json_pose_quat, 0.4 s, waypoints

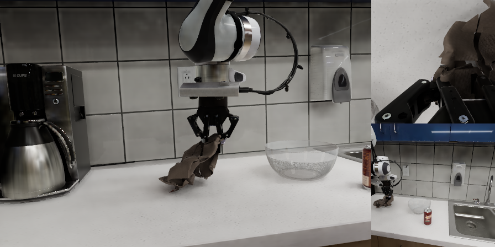R 648 157 110, 8 0 -100, 44 90 4, 28. Camera 5 340 244, 98 -17 -10, -18 -98 -5
{"arm": {"position": [0.648, 0.157, 0.110], "rotation": [0.040, 0.227, 0.973, 0.010], "gripper": 0.028}}

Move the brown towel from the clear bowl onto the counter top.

{"arm": {"position": [0.645, 0.158, 0.111], "rotation": [0.032, 0.224, 0.974, 0.004], "gripper": 0.000}}
